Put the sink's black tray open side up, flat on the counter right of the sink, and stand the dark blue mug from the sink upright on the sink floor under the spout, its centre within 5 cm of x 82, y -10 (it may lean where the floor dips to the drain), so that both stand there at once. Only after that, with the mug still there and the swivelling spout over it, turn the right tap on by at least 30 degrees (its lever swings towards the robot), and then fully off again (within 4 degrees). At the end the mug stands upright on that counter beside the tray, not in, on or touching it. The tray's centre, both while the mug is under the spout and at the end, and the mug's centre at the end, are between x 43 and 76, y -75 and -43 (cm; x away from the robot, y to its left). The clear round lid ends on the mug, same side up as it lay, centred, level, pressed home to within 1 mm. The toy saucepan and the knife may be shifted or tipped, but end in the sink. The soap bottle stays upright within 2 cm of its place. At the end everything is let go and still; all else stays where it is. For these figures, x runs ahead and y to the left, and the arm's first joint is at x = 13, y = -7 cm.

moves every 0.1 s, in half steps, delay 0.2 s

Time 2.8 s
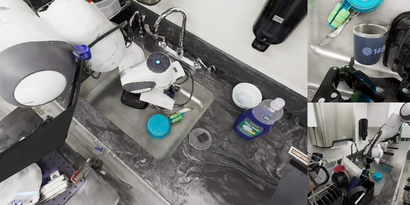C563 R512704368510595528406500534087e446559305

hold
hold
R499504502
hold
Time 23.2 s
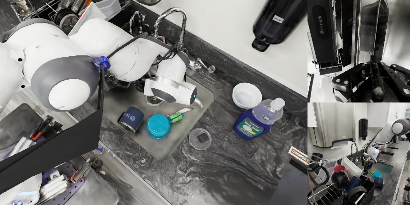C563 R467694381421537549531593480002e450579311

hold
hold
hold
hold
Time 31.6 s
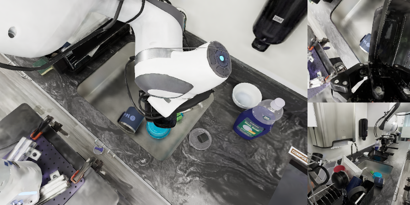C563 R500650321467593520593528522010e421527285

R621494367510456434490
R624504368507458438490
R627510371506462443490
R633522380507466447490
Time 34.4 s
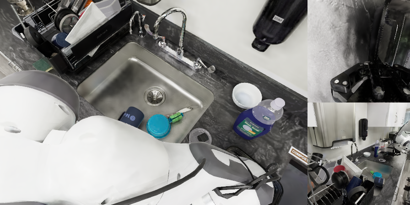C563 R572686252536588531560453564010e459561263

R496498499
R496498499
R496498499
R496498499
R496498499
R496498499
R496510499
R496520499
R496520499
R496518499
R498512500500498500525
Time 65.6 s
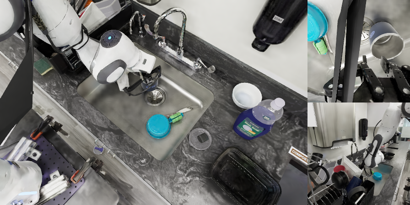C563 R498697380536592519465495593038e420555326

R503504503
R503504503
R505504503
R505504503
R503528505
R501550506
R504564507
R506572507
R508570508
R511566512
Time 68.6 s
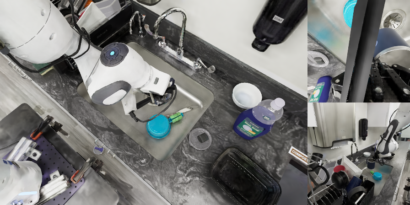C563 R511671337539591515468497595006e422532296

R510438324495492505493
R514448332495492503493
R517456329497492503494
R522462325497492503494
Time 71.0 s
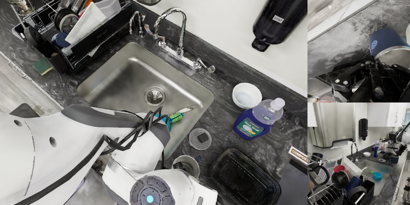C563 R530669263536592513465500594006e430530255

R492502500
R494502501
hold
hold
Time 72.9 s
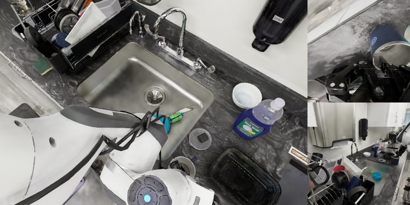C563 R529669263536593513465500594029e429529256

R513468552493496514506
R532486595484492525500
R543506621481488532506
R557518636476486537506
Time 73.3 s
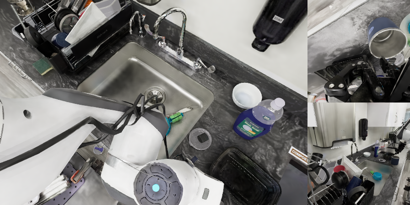C563 R531661270531594512461501592035e426527261

R569546635478486536500
R577574625478486536500
R577608600481488532500
R574630581482490527500
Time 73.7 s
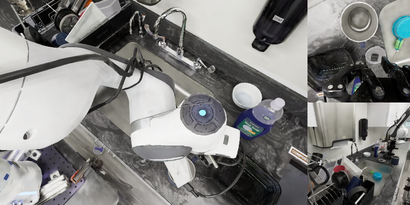C563 R536660294513599507452500588041e433531270

R560646543484496518500
R547654513486498512500
R533618492487500507500
R527578483488502503500
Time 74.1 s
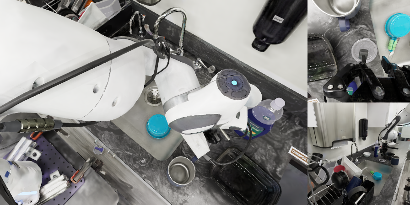C563 R542675307501600505447496585041e445543276

R525542484487502499500
R521522486489500499500
R516518488489500499500
R511522487489500499500
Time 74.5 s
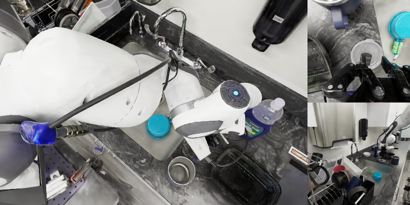C563 R544683306499600505448496585041e451549278

R505524488490502500500
R502522493494502501500
R501514498
R501504498
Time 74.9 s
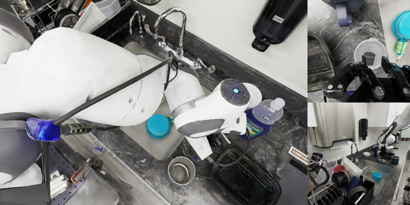C563 R545685305500600500448500585041e451551279

R501498498
R500494498
R498494499
R496496499
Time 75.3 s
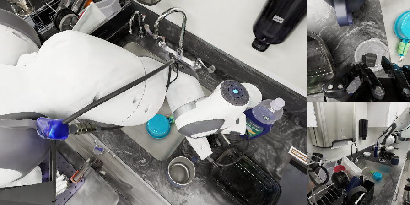C563 R546686305500600500448500586041e452552279

R496498499
R496498499
R496498499
R496498499
R496498499
R496506499
R496516499
R495524497
R497532497
R500538498
R501540498
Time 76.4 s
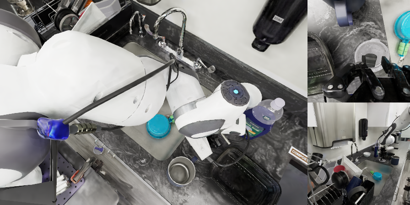C563 R545687305499600500448500586041e453552280

R506532499
R510524500
R515516500
R515512502500500494500
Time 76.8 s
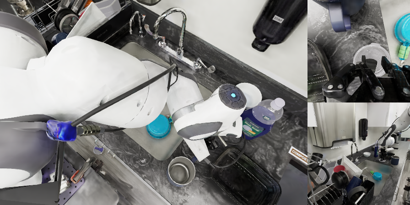C563 R543690304497600499448499586041e453554280

R513510501
R509506502
R504504501
R504502501
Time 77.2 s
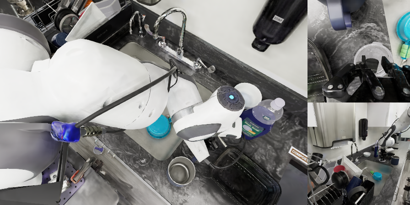C563 R545692304500600500448500586041e454555280

R504502501
hold
hold
R502500501500498500518
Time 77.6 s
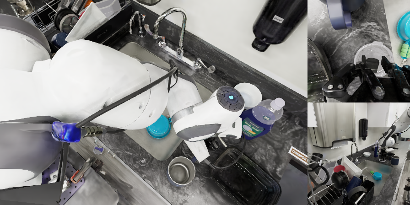C563 R545692304500600500448500586041e454555280

R502500501500498500518
R500472500500500500516
R498444500500500500511
R492400492501500498511
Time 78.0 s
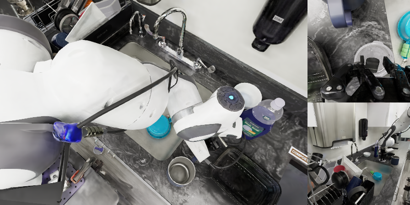C563 R545692304500600500448500586048e454554280

R481360482503500497511
R464334470505500497511
R445322460505498497511
R423352439509498496511
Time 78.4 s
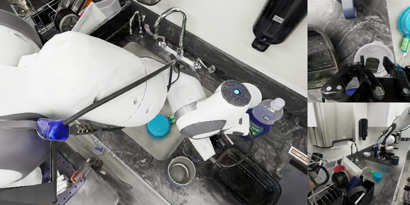C563 R550679304506600500449503586048e450549278

R406388422511496495511
R391438403513496495511
R387470394514496490511
R386488390516498488511
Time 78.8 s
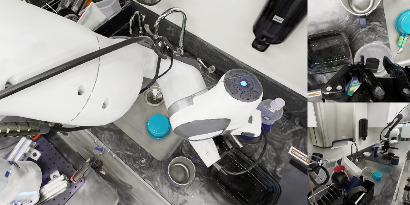C563 R546661294511599503449503586048e439536273

R386492390516498488511
R408486428512496491511
R430480466509496494511
R451476500505496497511
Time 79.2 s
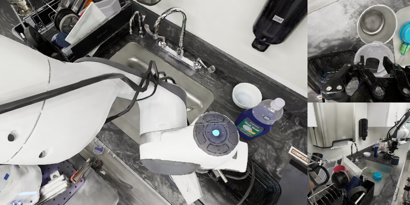C563 R535663276516598508450502586048e432530267

R465476517505496497511
R471480517506496499511
R472482511506498499511
R476484504504498499511
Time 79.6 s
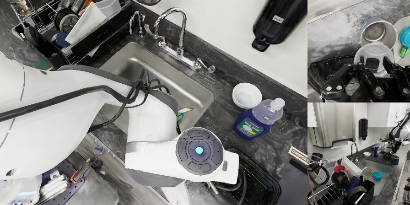C563 R532662275518598509449502586048e428527266

R483488496502498500511
R491492496500500500511
R496498499500500500511
R500502502500500500511
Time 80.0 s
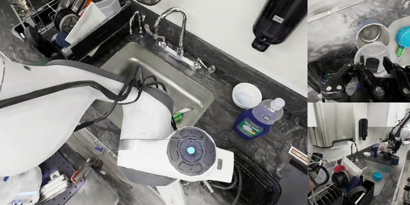C563 R529660276518598510448501585048e425526266

R503504503500500500511
R504504501500500500511
R506502500500500500511
R506502499500500500511
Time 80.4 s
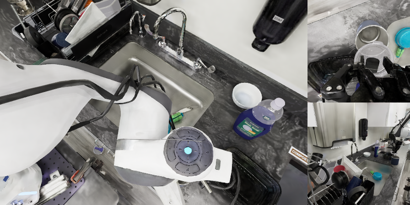C563 R528659276518598510448501585048e424525265

R506502500500500500511
R506502500500500500511
R506502500500500500511
R506504500500500500511
R492518492500500500511
R478534485500500500511
R471542483500500502511
R467544484500500502511
R472534486499500502511
R477524491499500502511
R480516493496500507511
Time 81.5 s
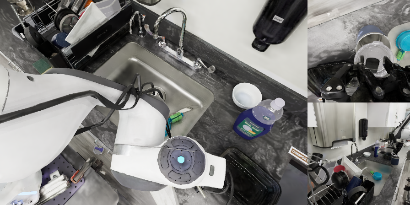C563 R525665273517598510448500586048e426526265

R479510491493498512511
R481512490488498517511
R483512490485500522511
R492516494484502525511
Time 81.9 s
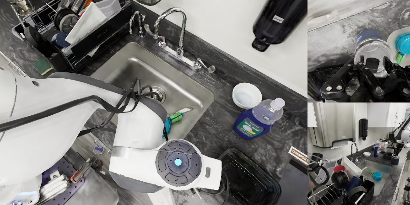C563 R522667272514599509447500585048e427527265

R500520498484504525511
R503526497486504520511
R505532497487504516511
R503528495489504513511
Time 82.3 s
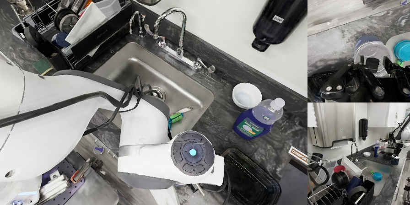C563 R522669273505600505447499585048e429528266

R500522494490504511511
R498518499492502508511
R498516500493502506511
R498516499493502506492
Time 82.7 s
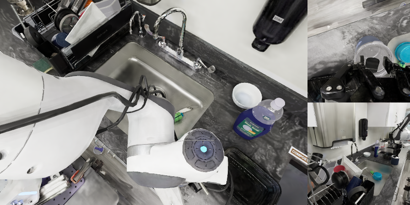C563 R522670272502600503447499585048e431529267

R498516499493502506492
R498516499493502506492
R498516499495502505494
R494516501495502505500
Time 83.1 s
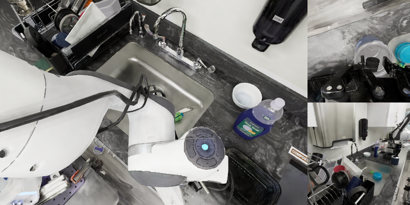C563 R523670272502600502447500585040e432530267

R494516501
R494516501
R494516501
R494516501
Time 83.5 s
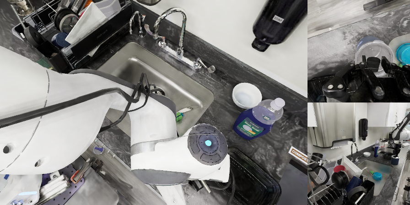C563 R523670272501600500447500585040e432530268

R494516501
R494516501
R494516501
R494516501
R494516501
R494516501
R494516501
R494516501
R494516501
R494516501
R494516501
R494516501
R494516501
R494516501
R494516501
R499488502
R505460503
R507432504
R509404502
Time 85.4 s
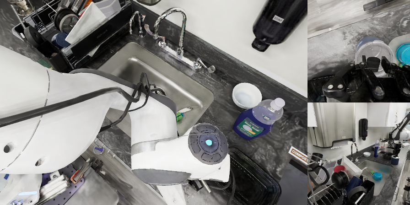C563 R523670272500600500447500585040e432530268

R506382499
R501370496
R497376495
R493390496
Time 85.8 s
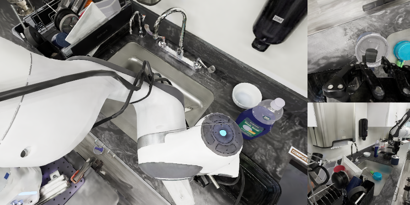C563 R526661274499600500447499585040e429528268

R490412494500502498540
R488430493500502498540
R488452493500502498540
R486466493498502500535
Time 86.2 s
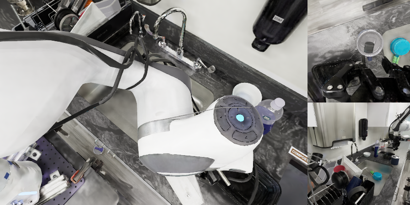C563 R527648275500600500447499585048e423525268

R486474493498502500525
R488476493498500500515
R490474492498500499506
R489474490
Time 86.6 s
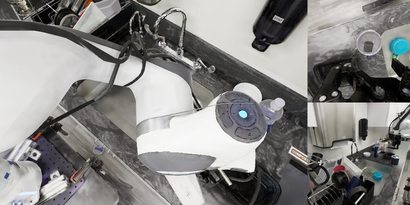C563 R527646275499600500448499585088e422524267

R490476492
R491482496
R491492498
R492500500
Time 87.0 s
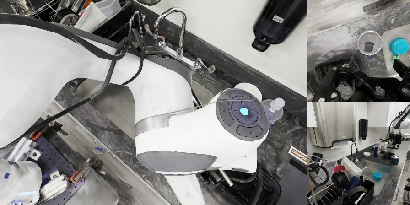C563 R527643274500600500448500585087e421523267

R492506500
R494506500
R498504500
hold
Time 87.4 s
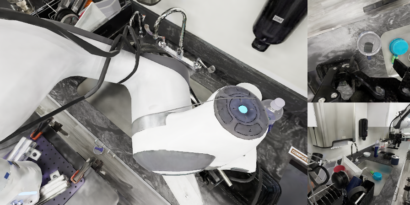C563 R525643274499600499448500585087e419523267

R504500501
R506500500
R506500500
R506500500
R504500501
hold
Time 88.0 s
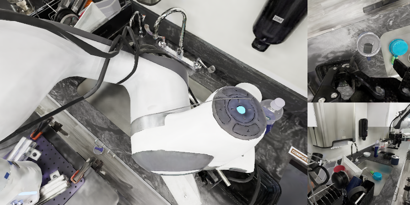C563 R525643274500600499448500585087e419523267

hold
hold
hold
hold
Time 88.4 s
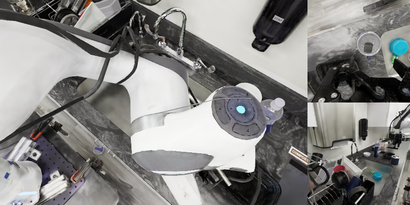C563 R525643274500600499448501585087e419523267

hold
hold
hold
hold
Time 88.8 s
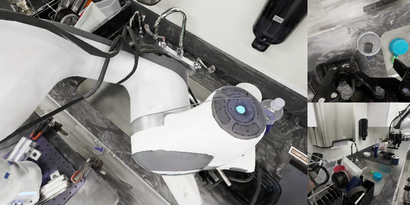C563 R525643274500600499448501585087e419523267

hold
hold
hold
hold
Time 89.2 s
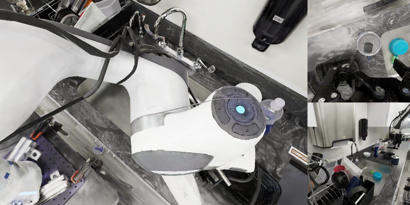C563 R525643274500600499448501585087e419523267

hold
hold
hold
hold
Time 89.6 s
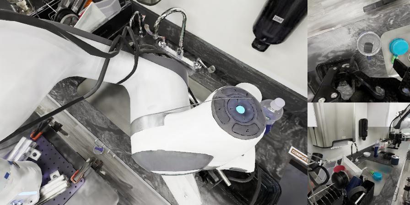C563 R525643274500600499448501585087e419523267

done
